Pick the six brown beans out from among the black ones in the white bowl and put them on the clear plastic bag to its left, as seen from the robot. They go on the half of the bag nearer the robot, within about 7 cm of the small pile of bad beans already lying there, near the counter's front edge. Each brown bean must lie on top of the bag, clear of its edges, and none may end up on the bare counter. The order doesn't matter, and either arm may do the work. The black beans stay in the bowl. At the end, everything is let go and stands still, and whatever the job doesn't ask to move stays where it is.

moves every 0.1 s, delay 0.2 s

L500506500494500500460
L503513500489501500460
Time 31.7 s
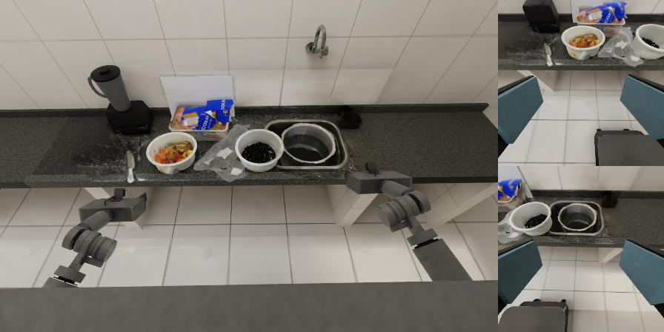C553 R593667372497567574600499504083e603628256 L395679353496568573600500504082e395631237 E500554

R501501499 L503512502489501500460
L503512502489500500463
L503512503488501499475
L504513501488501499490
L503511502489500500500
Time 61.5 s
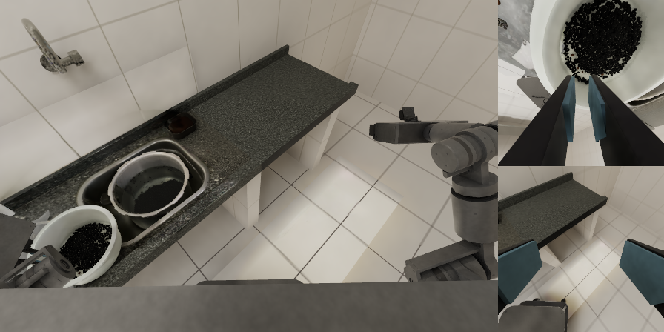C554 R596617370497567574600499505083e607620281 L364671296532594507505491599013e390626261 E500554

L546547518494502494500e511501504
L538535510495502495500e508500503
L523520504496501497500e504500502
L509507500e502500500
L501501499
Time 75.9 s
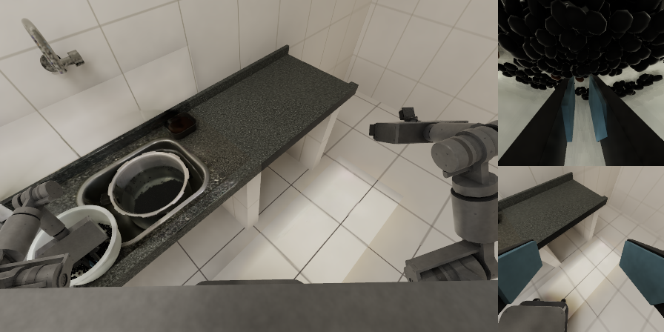C554 R596617370497567574600499505083e607620281 L381700297536587466568500573013e383622267 E500554

L500499500500500500495
L500499500500500500495
L500500500500500500495
L500500500500500500495
L500499500500500500495
L500500500500500500495
L500500500500500500495
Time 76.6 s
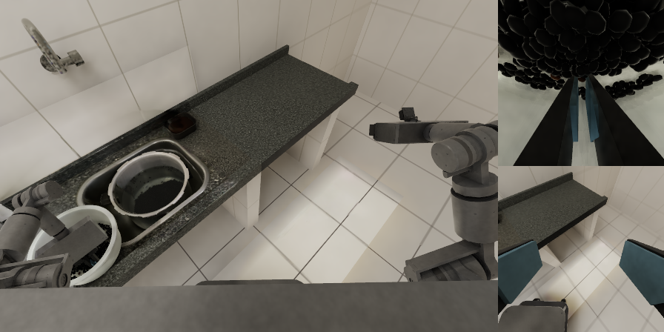C554 R596617370497567574600499505083e607620281 L381700297536587466568500573006e383622267 E500554

L500499500500500500509
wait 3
L498498500e499499499
L494492500501499500500e497500497
L489485500503498499500e496502493
L484478499504498499500e494502489
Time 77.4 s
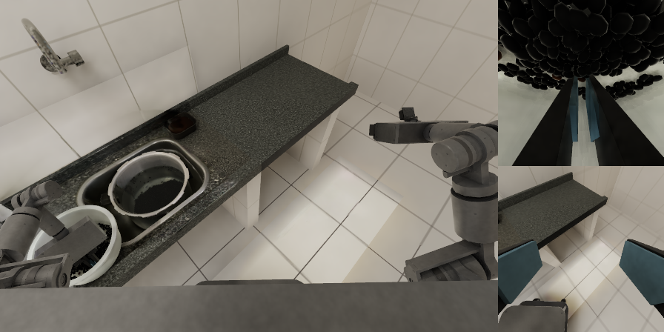C554 R596617370497567574600499505083e607620281 L381700297536587466568500573007e383622266 E500554

L480472495505497500500e492503486
L476468492506497501500e492503484
L473464488506497502500e491502484
L471463483506497503500e490502483
L471462479506497504500e491501483
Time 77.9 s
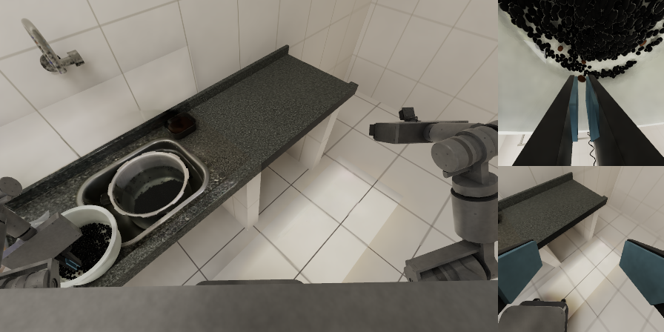C554 R596617370497567574600499505083e607620281 L370685294538589475565494576007e379624260 E500554

L474462477506498505500e491501483
L477466475505499506500e492501484
L481470475504499506500e493500486
L485475478503499506500e495500489
L489482483502499505500e496500492
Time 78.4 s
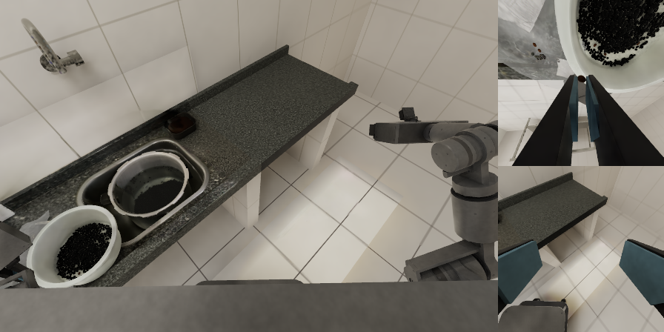C554 R596617370497567574600499505083e607620281 L357665281530594486563492578007e375624252 E500554

L495490490e498500495
L498496496e499500498
hold
hold
hold
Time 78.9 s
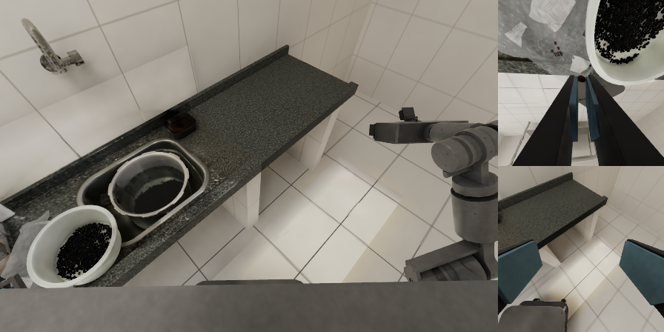C554 R596617370497567574600499505083e607620281 L353658275525596489562493578007e373624248 E500554

hold
L500503501501501500500e501501498
L498511501502504500500e501502492
L496522501503506500500e500503485
L494531499503509500500e500504478
L493537495504511500500e501504474
L493542492505511500500e502504471
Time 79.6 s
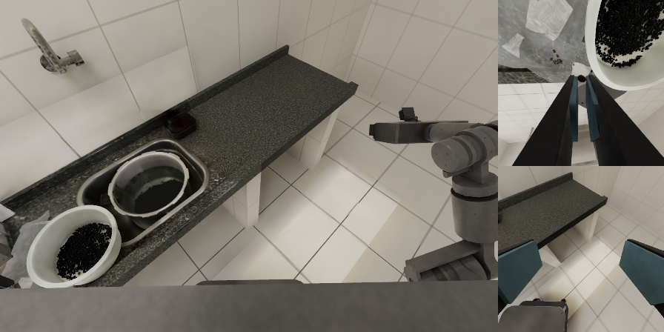C554 R596617370497567574600499505083e607620281 L351665276523597491568490573007e373625243 E500554

L493544488504512501500e501502469
L493542483503511502500e501501469
L493539481503510501500e501499472
L494533481502509501500e501498476
L495524484502506502500e501498481
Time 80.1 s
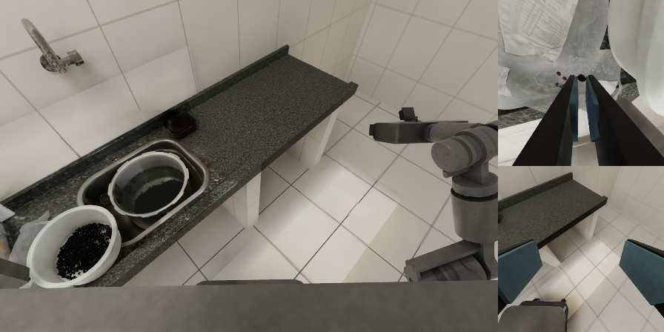C554 R596617370497567574600499505083e607620281 L347688271519598496583486555007e374626229 E500554

L497514490501504501500e501499488
L500505495e500499497
hold
hold
hold
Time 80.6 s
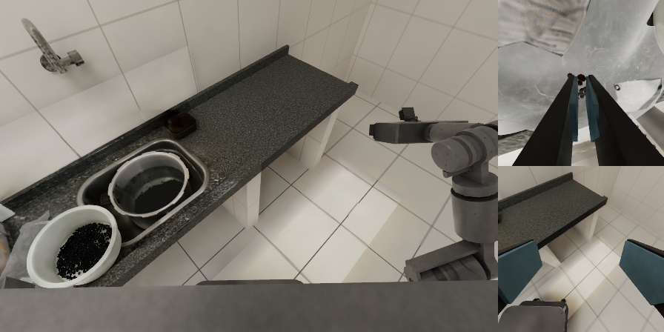C554 R596617370497567574600499505083e607620281 L345697265517598496587486547007e375626221 E500554

hold
L500499500500500500514
L500499500500500500506
hold
hold
hold
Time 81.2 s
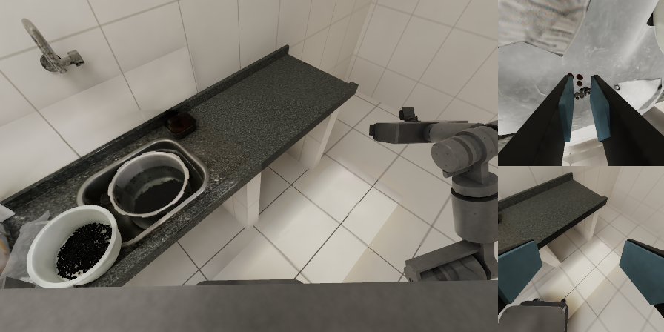C554 R596617370497567574600499505083e607620281 L345697265517598496587486547015e375626222 E500554

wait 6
L499498502500498500500e501500502
L498491509501492501500e504502508
L497481517502484501500e508504516
L496473523503478501500e511506524
L497467525503472501500e514506530
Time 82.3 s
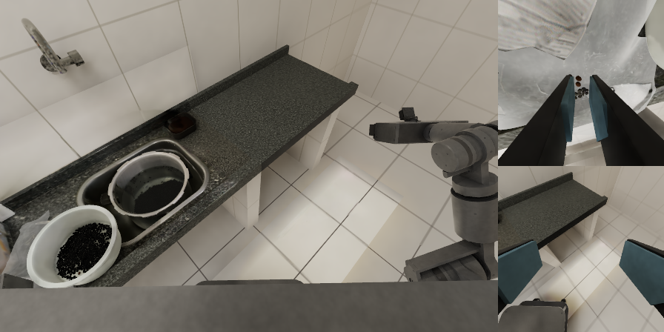C554 R596617370497567574600499505083e607620281 L345694268517599498583487555014e376627224 E500554

L501463523503467499500e517505536
L506462520503464496500e519503540
L512463517503461493500e520500543
L518464514502460491500e520497544
L524468511501462488500e520494542
